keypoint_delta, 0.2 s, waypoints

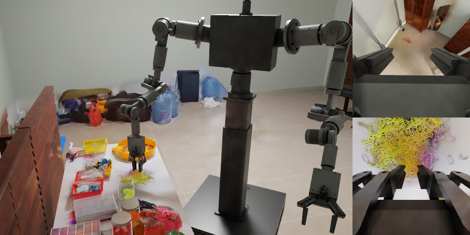R -224 895 1587, 0 100 0, -92 0 39, 26. L 474 707 851, -34 67 -66, -89 0 47, 74. Base. Camera 930, 0 34 94, 100 0 0

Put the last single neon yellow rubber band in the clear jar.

R500501500504501498496501501 L500500500500500500500500500 B500500500
